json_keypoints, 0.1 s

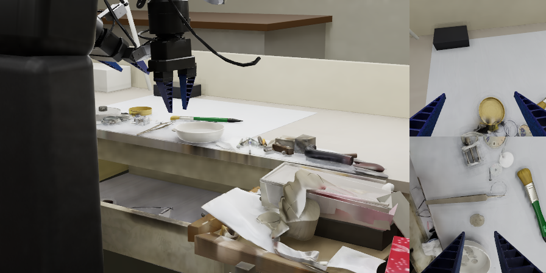R 345 -1 52, 0 0 -100, 100 -8 0, 44. L 440 212 109, 81 -13 -57, -14 -99 2, 103. Camera -790 -913 335, 78 58 -23, 59 -81 -1
{"right": {"points": [345.4, -1.0, 172.0, 313.3, 1.4, 52.0, 377.3, -3.9, 52.0]}, "left": {"points": [342.2, 227.2, 176.8, 431.2, 150.7, 110.2, 448.5, 272.9, 107.5]}}

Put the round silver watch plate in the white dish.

{"right": {"points": [345.2, -1.7, 169.4, 313.8, 0.2, 49.3, 377.3, -5.0, 49.5]}}
